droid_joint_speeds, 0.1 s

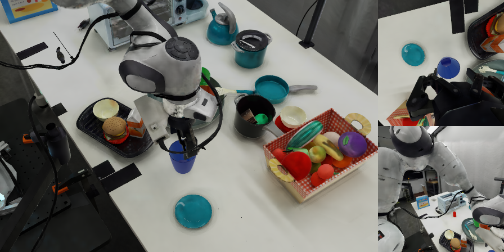R joints 27 26 -50 -132 37 144 -40, 462 -216 99, -1 3 -100, 20 98 2, 88. Camera 102 -756 982, 37 51 -78, 81 -58 0

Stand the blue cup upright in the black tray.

[-0.04, 0.07, 0.08, -0.01, 0.10, 0.09, -0.06, 0.00]
